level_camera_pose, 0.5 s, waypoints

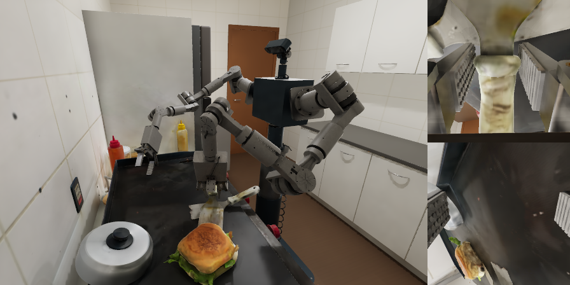R -292 407 775, -7 62 -78, 24 77 59, 78. L -4 421 627, 3 91 42, -100 1 5, 34. Camera 657, 0 34 94, 100 0 0
R427602444493562422524577559078 L499605407503591542400501505034

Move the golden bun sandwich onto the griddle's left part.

R427602444493562422524577559081 L499605411504591542400501506000
